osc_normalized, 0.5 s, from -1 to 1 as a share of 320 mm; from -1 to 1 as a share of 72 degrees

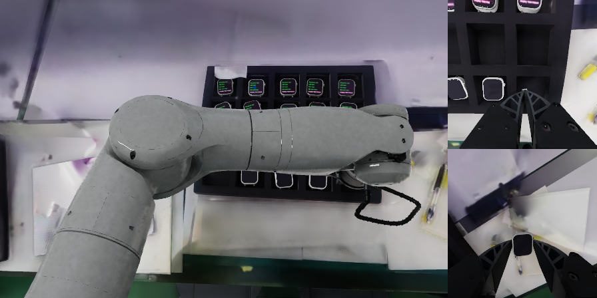R 324 -366 78, 0 0 -100, -47 -88 0, 37. L 287 -142 34, 0 1 -100, -1 -100 -1, 7. Camera 137 -2 846, 26 14 -96, 3 -99 -14

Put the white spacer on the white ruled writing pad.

[0.000, 0.000, 0.000, 0.000, 0.000, 0.000, 0.32, 0.002, 0.001, 0.071, 0.000, 0.000, 0.000, 0.95]
